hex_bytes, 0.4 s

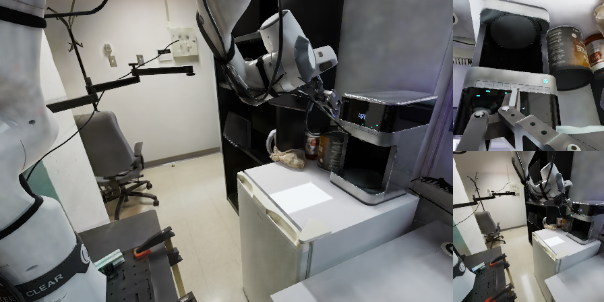R 295 200 701, 54 75 37, -55 -1 83, 87. Camera 528, -3 41 91, 100 7 0

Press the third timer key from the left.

80C805802800800800002
